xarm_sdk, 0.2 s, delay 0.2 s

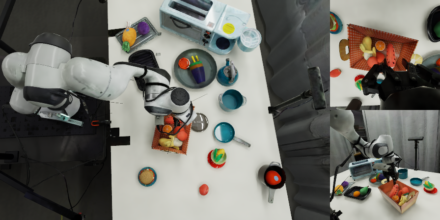R 586 -105 135, 0 0 -100, 2 100 0, 60. Camera 518 -342 1285, 1 23 -97, 100 -4 0
arm.set_servo_cartesian([585.8, -104.5, 134.9, 179.8, 0.0, 178.7])
arm.set_gripper_position(584)

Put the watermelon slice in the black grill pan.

arm.set_servo_cartesian([586.3, -102.1, 64.1, 179.7, 0.1, 178.6])
arm.set_gripper_position(586)
